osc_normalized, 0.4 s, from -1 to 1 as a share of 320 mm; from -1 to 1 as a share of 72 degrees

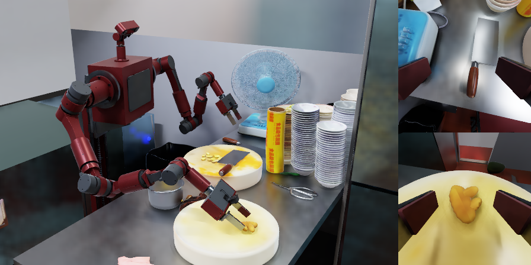R 750 -529 102, 80 2 -60, 1 -100 -1, 78. L 471 414 141, 57 -2 -82, -4 -100 0, 92. Camera 1026 -1741 874, -32 88 -34, 94 34 0

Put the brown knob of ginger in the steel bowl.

[0.018, 0.001, -0.032, 0.001, 0.107, 0.000, -0.65, 0.000, 0.000, 0.000, 0.000, 0.000, 0.000, -0.98]
